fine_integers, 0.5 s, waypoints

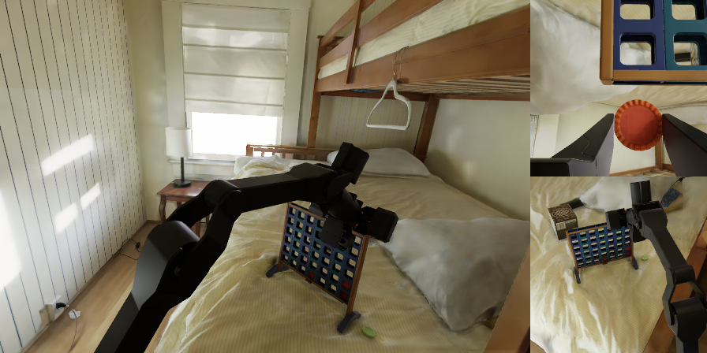R 569 -246 257, 76 -30 -57, 36 93 -2, 28. Camera -36 -271 536, 86 41 -31, 44 -90 6
56888,-24555,25670,3921,21568,-2267,2797

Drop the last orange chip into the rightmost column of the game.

56761,-24667,24743,3955,21498,-2201,2243
